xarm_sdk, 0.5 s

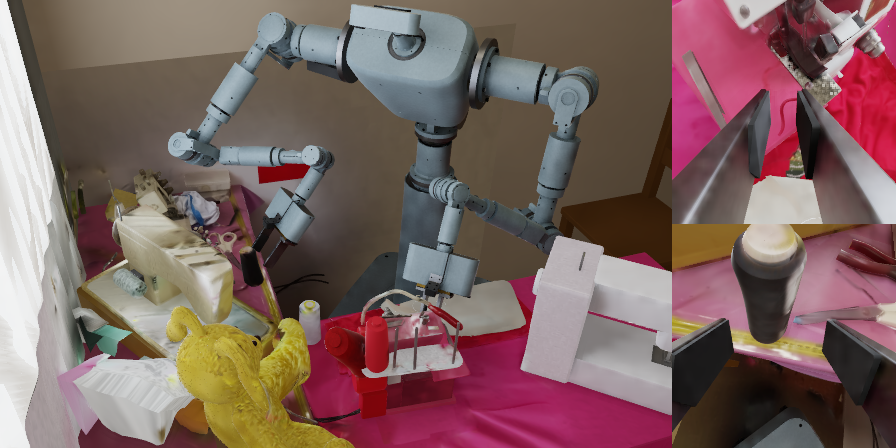R 316 -277 68, 52 -34 -78, -55 -84 0, 75. L 404 224 105, 51 2 -86, 5 -100 1, 20. Camera 1469 558 1132, -73 -39 -56, -47 88 0
right.set_servo_cartesian([315.7, -276.5, 67.6, 179.9, -38.3, -33.0])
right.set_gripper_position(724)
left.set_servo_cartesian([404.3, 224.1, 104.7, 179.6, -30.4, 3.2])
left.set_gripper_position(193)

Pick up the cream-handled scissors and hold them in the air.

right.set_servo_cartesian([283.6, -312.2, 63.0, 151.3, -17.4, 7.8])
right.set_gripper_position(622)
left.set_servo_cartesian([403.5, 226.5, 104.4, 179.6, -30.4, 3.3])
left.set_gripper_position(0)
